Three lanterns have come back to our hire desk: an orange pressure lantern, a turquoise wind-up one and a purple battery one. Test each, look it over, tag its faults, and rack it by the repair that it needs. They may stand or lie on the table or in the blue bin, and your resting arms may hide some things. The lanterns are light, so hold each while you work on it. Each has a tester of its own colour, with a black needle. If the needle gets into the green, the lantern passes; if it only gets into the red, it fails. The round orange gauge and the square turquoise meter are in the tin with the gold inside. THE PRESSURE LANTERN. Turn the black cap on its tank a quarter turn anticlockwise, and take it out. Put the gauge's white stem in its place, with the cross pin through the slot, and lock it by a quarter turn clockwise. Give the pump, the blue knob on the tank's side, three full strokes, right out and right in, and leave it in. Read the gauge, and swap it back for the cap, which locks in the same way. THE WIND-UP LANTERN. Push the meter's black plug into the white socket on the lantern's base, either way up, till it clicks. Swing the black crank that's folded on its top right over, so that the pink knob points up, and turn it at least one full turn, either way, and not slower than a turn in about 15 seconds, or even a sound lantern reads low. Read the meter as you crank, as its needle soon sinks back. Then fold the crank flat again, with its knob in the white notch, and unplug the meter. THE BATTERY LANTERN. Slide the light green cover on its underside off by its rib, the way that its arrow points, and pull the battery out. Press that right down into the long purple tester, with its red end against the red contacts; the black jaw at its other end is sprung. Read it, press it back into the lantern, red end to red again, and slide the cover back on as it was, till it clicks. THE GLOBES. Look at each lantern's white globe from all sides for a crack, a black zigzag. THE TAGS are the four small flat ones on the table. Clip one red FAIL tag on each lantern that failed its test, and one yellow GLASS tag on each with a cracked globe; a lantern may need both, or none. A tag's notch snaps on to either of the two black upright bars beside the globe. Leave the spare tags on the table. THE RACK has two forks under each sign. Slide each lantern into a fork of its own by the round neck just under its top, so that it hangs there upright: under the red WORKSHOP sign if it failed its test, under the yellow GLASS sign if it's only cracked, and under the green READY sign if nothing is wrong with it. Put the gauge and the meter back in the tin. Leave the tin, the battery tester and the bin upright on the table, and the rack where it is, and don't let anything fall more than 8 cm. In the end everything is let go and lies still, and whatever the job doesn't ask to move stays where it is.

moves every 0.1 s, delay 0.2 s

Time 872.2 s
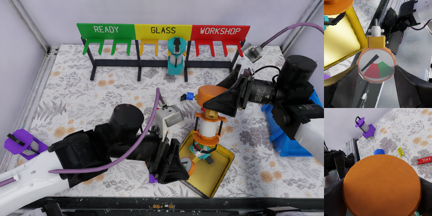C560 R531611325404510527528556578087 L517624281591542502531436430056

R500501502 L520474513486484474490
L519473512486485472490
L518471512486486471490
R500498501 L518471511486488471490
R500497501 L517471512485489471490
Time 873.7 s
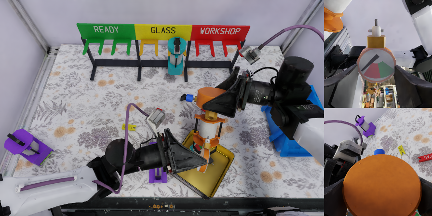C560 R531612325404511527528558576087 L528620285597496523499401487056

R500498501 L505479519502497489490
R500498500 L505478516503498490490
R500498501 L504477513504499490490
R500498500 L504477512505499491490
R500498500 L504478511505499491490
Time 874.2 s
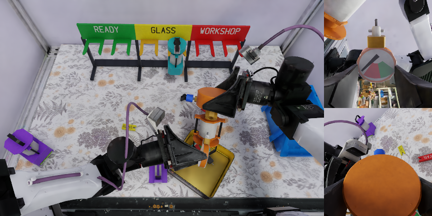C560 R531612325404511527528558576087 L528621288597494524496401491056

L504480510505499492490
L503483508504499493490
L501486504504499494490
L500489501503500496490
L500493500502500498490
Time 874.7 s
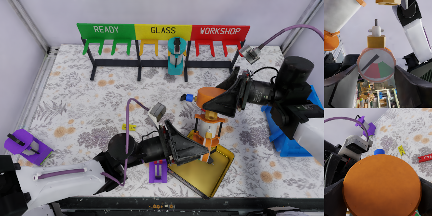C560 R531612325404511527528558577087 L529617290596489525492401489056

L500497500
hold
L499502500
L500502500
L500502500
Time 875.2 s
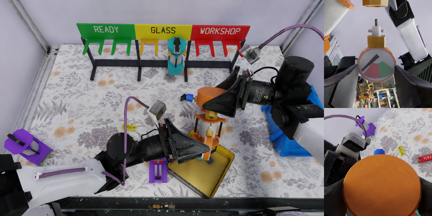C560 R531612325404511527528558577087 L530615291596485525488402486056

L500502500
L500502500
hold
hold
hold
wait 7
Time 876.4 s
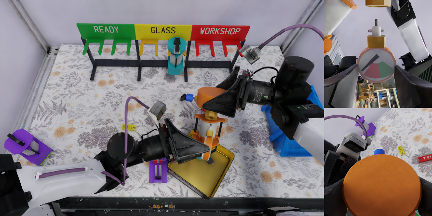C560 R531612325404511527528558577087 L530615291596486525489401487056

L502494502501498499490
L505490505501496498490
L504491508501497498490
L503492510501497498490
L502496509
L501500509
L501502511
L501503511
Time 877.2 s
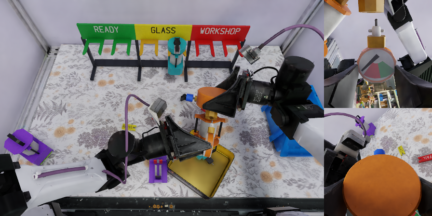C560 R531612325404511527528558577087 L530613292595485527488402485056

L502504508
L503504504
L503502502
L503501502
L503501502
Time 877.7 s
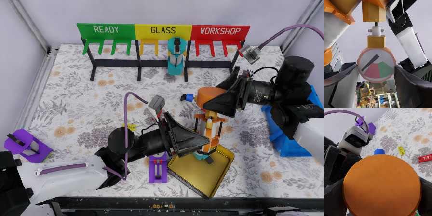C560 R531612325404511527528558577087 L530614295595485529489402485056

L502501502
L502501501
hold
L500497499
L500496499
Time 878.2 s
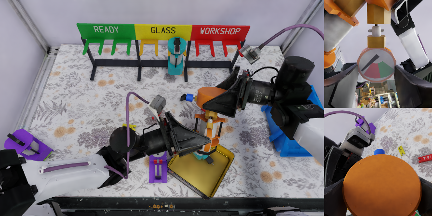C560 R531612325404511527528558577087 L530615296595486528490402486056

L500497499
hold
hold
hold
hold
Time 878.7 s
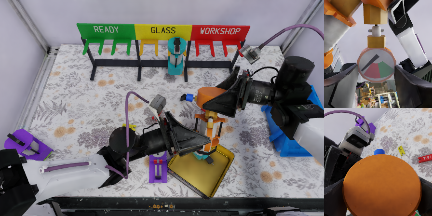C560 R531612325404511527528558577087 L530614295595485528488402485056

R499499497500498500490
R499498493500496501490
R498498492500495501490
R498498491499494502490
R499499493499495501490
R499499494499497501490
R500501500499500500490 L501500507
R501503505499504499490 L502500513
R500503503499503499490 L501500516500498501490
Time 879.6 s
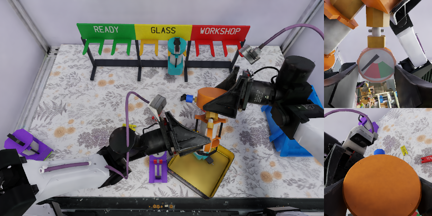C560 R531611324404510524526558578087 L531614295595484528488402485056

R500503500498501499490 L500502518499496501490
R499504497 L499501516499495501490
R498504495497498500490 L498501516499494500490
R498505493496497500490 L498501518499493500490
R498505492496497500490 L497501519499493500490
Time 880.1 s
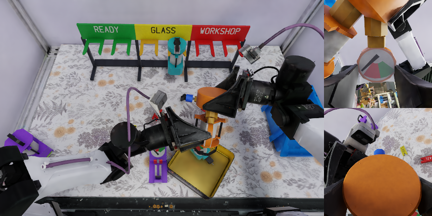C560 R531611324404510525526558577087 L531613298595484528488402485056

R498505492496497500490 L497501519499493500490
R498505492496497500490 L497501519499493500490
R499505494496498500490 L498502516499494500490
R500505497497499500490 L499502512499496500490
R500505498 L499503510499497500490
R500504499498500500490 L500503506499498501490
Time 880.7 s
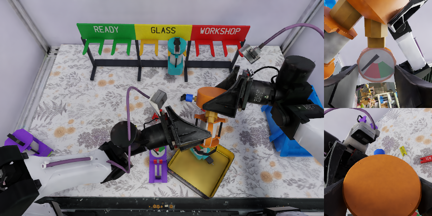C560 R531611324404510526527557577087 L531613299595484528488402485056

R501503501499501500490 L500504503499499501490
R502503503 L501504502
R501504502 L500504502
R501503502 L500504502
R501504502 L500504502
R501503502 L500504502
R501503502 L500504502
R501503502 L500504502
R501503502 L500504502
R501503502 L500504502
R501504502 L500504502
R501504501 L500504502
R501504501 L500504501
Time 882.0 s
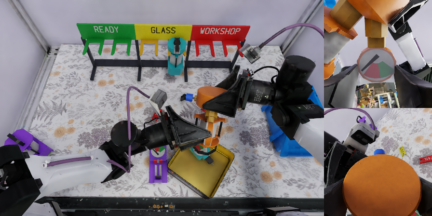C560 R531611324404510527528557577087 L531613299595484528488402485056

R501504501 L501503501
R501504501 L501504501
R501503500 L500503501
R500502499 L500502500
hold
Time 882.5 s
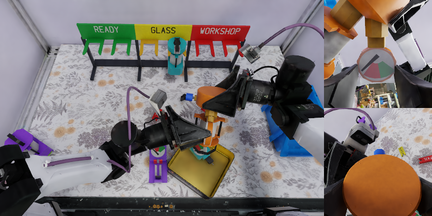C560 R531611325404510527528558577087 L531613299595484529488402485056

hold
hold
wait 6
R499500495499498499490 L499499506500498502490
R498501492498497498490 L498498511500496503490
R498500491498497498490 L498497511500496503490
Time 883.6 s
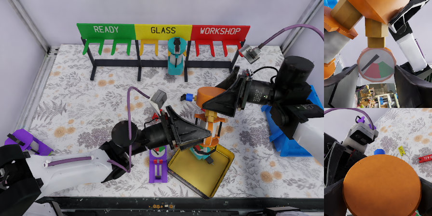C560 R531612325404511527528558576087 L531614299595485529489402485056

R497498491497497494490 L498495511502494510490
R497495492497497491490 L497491511505493516490
R496493492497498487490 L497489511507492522490
R495495491496498485490 L497491511508491525490
R497503492495499482490 L498498509508491527490
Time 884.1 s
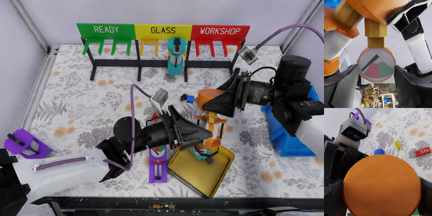C560 R532614325406518529534559573087 L532614299596495529499401485056

R498508493493500481490 L499504506507492529490
R498510493493500481490 L499506503507493530490
R498509493494500481490 L498507500507495530490
R498506492494500481490 L496506499507495529490
R497503493495500481490 L496504499507495529490
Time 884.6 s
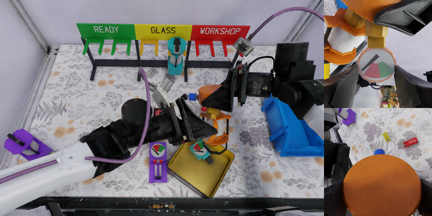C560 R533613327413538532549552570087 L532613301591521535530407478056

R497501493495500481490 L496503499507495528490
R499502493495500481490 L497504500507495528490
R501504494495501480490 L498506501507495528490
R502505494494501480490 L499507501507495528490
R501503494496500487490 L498506500505497519490
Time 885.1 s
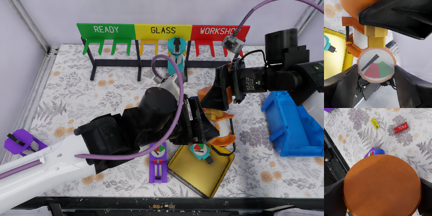C560 R533614326424557532561544566087 L531613300577547542560425474056

R500500493497499493490 L498504499503499509490
R498499493498498498490 L498503499
R498497495
R498497495
R498497495 L500501498
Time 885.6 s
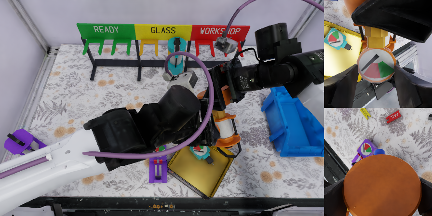C560 R534615326432567531567538564087 L531614300567558546573438473056

R498497495 L500501498
R498497495
R498496496
R497497496
R497497497 L499502500
R497498497 L498502500
R497499497 L498503500
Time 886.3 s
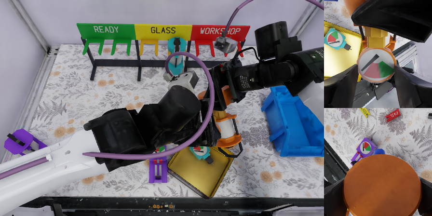C560 R534615326433568530567537564087 L532613300567558546573437472056

R497499497 L499503500
R498500497 L499503499
R498499498 L500503500
R498499498 L500503500
R499499498 L500503501
R499499498 L500503501
R499499499 L500503501499499500520
L500502500500500500520
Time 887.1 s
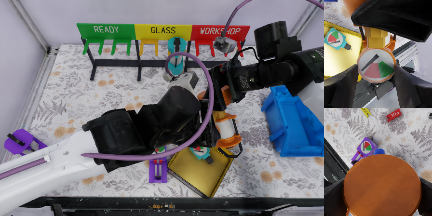C560 R534615325433568530566537565087 L531613300567558546573438471056

R499499499 L500503501500500500520
R502498505 L503497498
R504498509504502500490 L503496498
R504498509504502500490 L503496498
R503499508504501500490 L503496498
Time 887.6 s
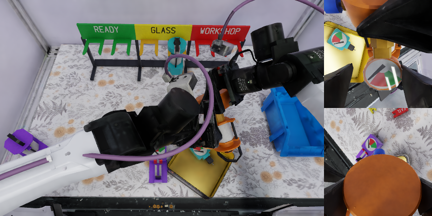C560 R532615322432569526565540564087 L531615300566559547575440472075

R502498507504501500490 L493488492
R503499507504501500490 L483480486499502498500
R502499506503501500490 L472476493501508494500
R502500504 L463473501503514491500
L463476511507519488500
R502502499 L467483516511522488500
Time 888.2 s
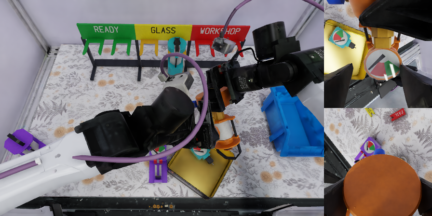C560 R532614324432567528565539565087 L527612299568557546573438470075

R495504485496496499490 L479485512514525487500
R488506471492493499490 L486482508517528486500
R488506472492493499490 L489476506521528485494
R490505475493494500490 L489471506524527484494
R495505483494496500490 L489471504526527485491
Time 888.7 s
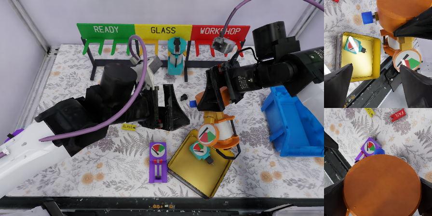C560 R531614323431568527565540565087 L512612311579547539561435455075

R498505488495498500490 L490472503527526485495
R498505490496498500490 L491475502527525487492
R498505490496498500490 L492480501528525488495
R498504491496498500490 L494484500528524489493
R498502493498498500490 L496490501527524490500
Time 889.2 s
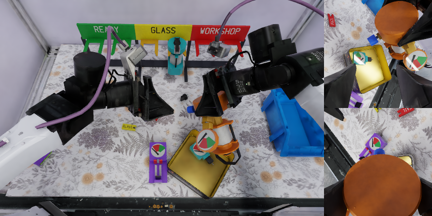C560 R530615320431568523563542566087 L506608318592527529540442429064

R498500495 L498497501526523492494
R499500498 L499499501526523493500
L501502499526522493494
L503505497526522493500
L509512494526521493493
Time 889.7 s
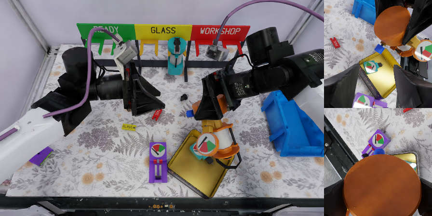C560 R529616318430569520562544565087 L503607322598512515518462409055

L514516493526521494495
L518520491525520494500
L520520490524518494500
L519516487520516494500
L521511485516514495500
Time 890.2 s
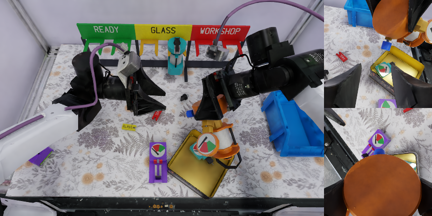C560 R529616318430569520561544566087 L506614324600504499499487401049

L520505486513511496500
L518503488510509497500
L516503489507508498500
L514504490505507499500
L513504491504506499500
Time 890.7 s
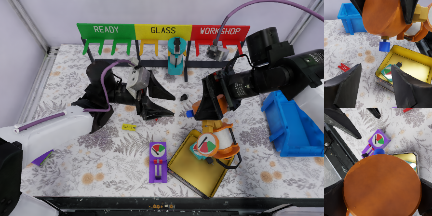C560 R529616318430569520561544566087 L512619322599500489489504401049

L513503491504506499500
L513503492503506499500
L512503493503505499500
L510501494502504499500
L508498495502504499500
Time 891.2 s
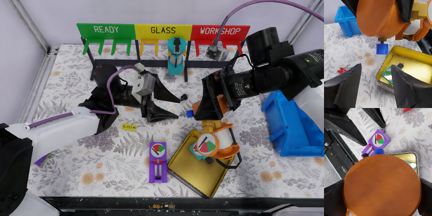C560 R529616318430569520561544566087 L515621320599500485485509401049

L506497495501503500500
L505498495500503500500
L505498495500503500500
L505499495499503500500
L505499496499503500500
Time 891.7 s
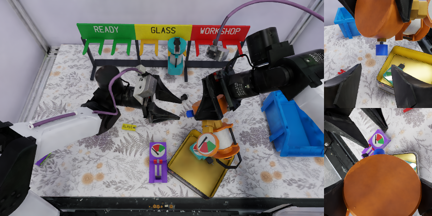C560 R529616318430569520561544566087 L516621320599499484484511402049

L503498498
L502497499
L501495500
L500496499
hold
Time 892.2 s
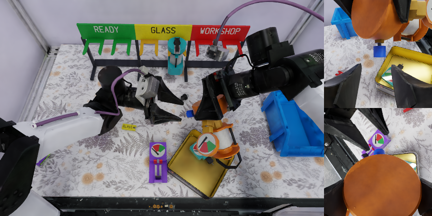C560 R529616318430569520561544566087 L518621319598500482483511402049

hold
hold
hold
hold
L500499498502496498500
